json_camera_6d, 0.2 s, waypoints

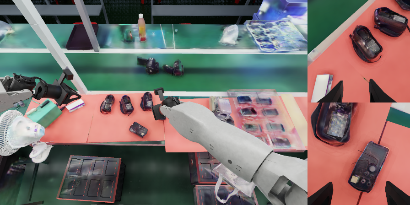R 40 43 782, -14 12 98, 94 -30 17, 62. L -357 -34 706, 43 8 90, 69 61 -39, 31. Camera 766, 0 -53 -85
{"right": {"position": [0.040, 0.043, 0.782], "rotation": [-0.312, -0.947, 0.072, 0.939, -0.296, 0.173], "gripper": 0.062}, "left": {"position": [-0.357, -0.034, 0.706], "rotation": [0.578, -0.790, -0.206, 0.693, 0.608, -0.388], "gripper": 0.031}}

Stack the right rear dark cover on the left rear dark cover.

{"right": {"position": [0.041, 0.046, 0.789], "rotation": [-0.189, -0.977, 0.097, 0.978, -0.178, 0.111], "gripper": 0.064}, "left": {"position": [-0.355, -0.036, 0.706], "rotation": [0.578, -0.791, -0.199, 0.693, 0.605, -0.391], "gripper": 0.032}}
